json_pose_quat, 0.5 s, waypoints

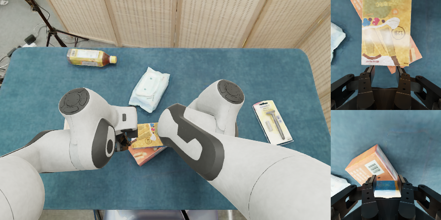R 450 -50 105, -5 29 -95, -99 -15 1, 40. L 425 129 109, 3 -19 -98, -99 -16 0, 40. Camera 241 -10 844, 37 1 -93, 6 -100 1
{"right": {"position": [0.450, -0.050, 0.105], "rotation": [0.097, -0.750, 0.644, 0.116], "gripper": 0.040}, "left": {"position": [0.425, 0.129, 0.109], "rotation": [0.062, 0.757, -0.647, 0.073], "gripper": 0.040}}

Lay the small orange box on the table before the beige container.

{"right": {"position": [0.361, 0.126, 0.107], "rotation": [0.099, -0.749, 0.643, 0.121]}, "left": {"position": [0.337, 0.290, 0.110], "rotation": [0.065, 0.755, -0.648, 0.075]}}
